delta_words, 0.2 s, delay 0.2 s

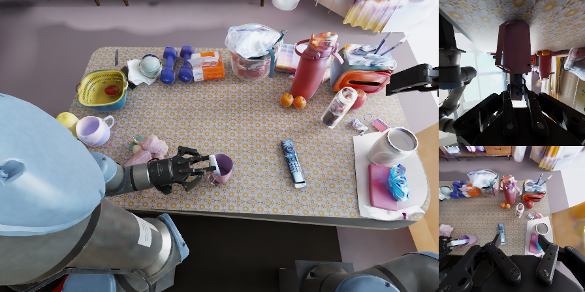R 353 345 280, 1 90 44, 100 1 -4, 88. L -41 615 248, 98 4 21, -21 -1 98, 30. Camera 757, -2 90 44, 100 3 0

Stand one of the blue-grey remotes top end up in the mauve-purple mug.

L down 3 tipaway 0 open 40
